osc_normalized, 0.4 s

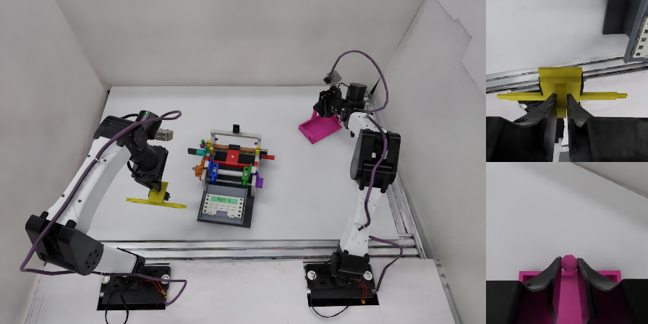R 610 -313 96, 78 48 -41, 52 -85 0, 15. L 212 227 206, 13 -7 -99, -17 -98 5, 12. Camera -170 -14 946, 53 -1 -85, -1 -100 0

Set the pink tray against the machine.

[0.000, 0.000, 0.000, -0.001, -0.006, 0.000, 1.00, 0.218, -0.084, 0.182, -0.037, -0.408, -0.056, 1.00]
